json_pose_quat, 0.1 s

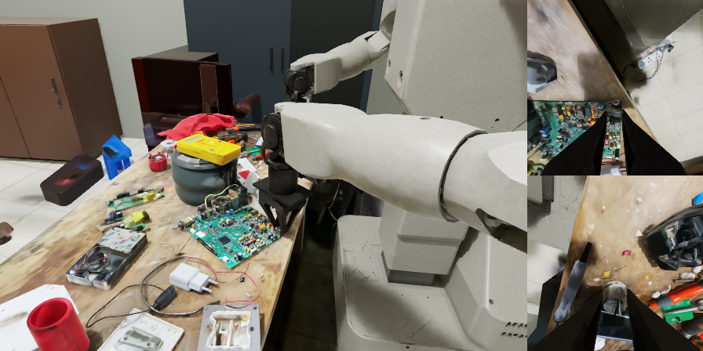R 354 -157 19, 0 1 -100, 95 32 0, 36. L 357 223 24, 0 0 -100, -76 65 0, 22. Camera 323 773 451, 11 -86 -49, -99 -13 0
{"right": {"position": [0.354, -0.157, 0.019], "rotation": [0.002, -0.582, -0.813, -0.002], "gripper": 0.036}, "left": {"position": [0.357, 0.223, 0.024], "rotation": [0.000, -0.419, 0.908, 0.002], "gripper": 0.022}}

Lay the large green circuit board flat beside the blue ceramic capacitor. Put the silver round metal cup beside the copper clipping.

{"right": {"position": [0.354, -0.158, 0.019], "rotation": [0.003, -0.582, -0.813, -0.001], "gripper": 0.000}, "left": {"position": [0.357, 0.222, 0.021], "rotation": [0.000, -0.419, 0.908, -0.001], "gripper": 0.000}}
